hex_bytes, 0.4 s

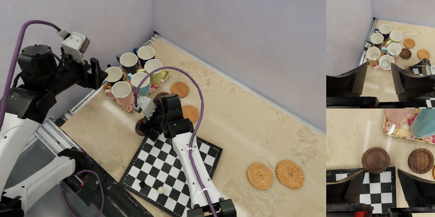R -52 697 253, -62 69 37, 48 -3 88, 89. L -229 485 368, 40 42 82, 89 2 -45, 64. Camera 762, -1 91 42, 100 1 0

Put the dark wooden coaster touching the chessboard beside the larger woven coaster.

7E880080E80980B7FA000800800800800800800484
